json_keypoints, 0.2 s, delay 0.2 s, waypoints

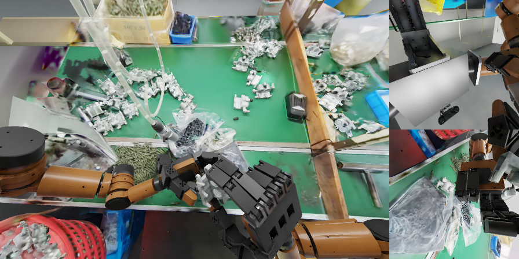R 247 -88 273, 33 74 -59, -90 7 -42, 46, tips -91 -64 157, -115 -134 139, -84 -148 149, -38 -91 42, -19 -109 35. L 231 -72 266, -66 -38 64, 9 -89 -44, 109, tips -93 61 159, -147 175 145, -123 197 142, -37 90 43, -18 109 35. Camera 262 -51 658, 34 4 -94, 3 -100 -3
{"right": {"points": [207.7, -176.2, 343.8, 277.0, -90.0, 286.9, 217.6, -85.6, 259.1], "thumb": [-90.9, -64.1, 156.6], "index": [-115.5, -133.9, 138.5], "middle": [-83.6, -147.7, 149.5], "ring": [-37.7, -90.7, 42.0], "little": [-18.7, -108.7, 35.2]}, "left": {"points": [310.3, -26.1, 188.7, 236.6, -129.9, 237.4, 224.8, -14.5, 294.2], "thumb": [-93.0, 61.2, 158.8], "index": [-146.6, 174.8, 145.0], "middle": [-123.1, 197.0, 142.4], "ring": [-36.8, 90.5, 42.5], "little": [-18.4, 109.2, 35.1]}}

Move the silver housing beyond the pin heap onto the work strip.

{"right": {"points": [198.8, -207.7, 362.4, 266.7, -120.4, 306.2, 210.1, -115.8, 279.8], "thumb": [-90.8, -64.5, 156.3], "index": [-115.2, -133.5, 138.5], "middle": [-83.4, -147.5, 149.5], "ring": [-37.7, -90.8, 42.2], "little": [-18.9, -108.9, 35.1]}, "left": {"points": [310.5, -26.1, 187.5, 236.7, -129.4, 236.5, 225.2, -14.6, 293.0], "thumb": [-92.9, 61.8, 158.3], "index": [-146.7, 174.9, 145.0], "middle": [-123.3, 197.2, 142.3], "ring": [-37.1, 90.8, 42.3], "little": [-18.4, 109.3, 35.4]}}
